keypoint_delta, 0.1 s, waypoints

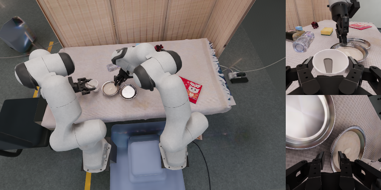R -195 1071 655, -47 82 -34, -67 -58 -46, 29. L -380 1035 628, 88 27 40, 41 0 -91, 68. Camera 1116, 0 89 46, 100 0 0

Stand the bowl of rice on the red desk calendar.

R498499500503504505496499501 L499500501499500504502500496
